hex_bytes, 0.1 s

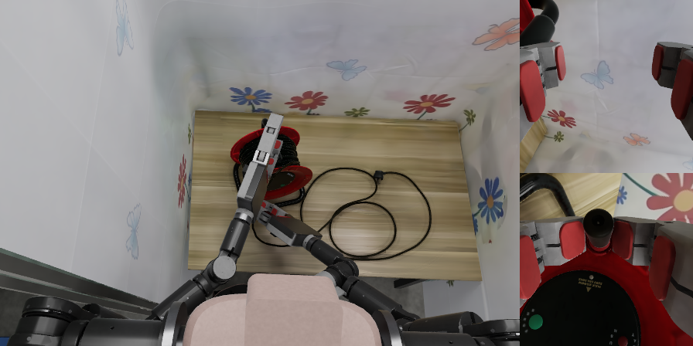R -12 1406 417, -64 48 60, -65 -75 -9, 21. L 60 1131 541, 32 15 93, 0 -99 16, 102. Camera 1531, 1 94 35, 100 -1 0

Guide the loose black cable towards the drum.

7A38EF7C475678F8FECE6800800800800800800000
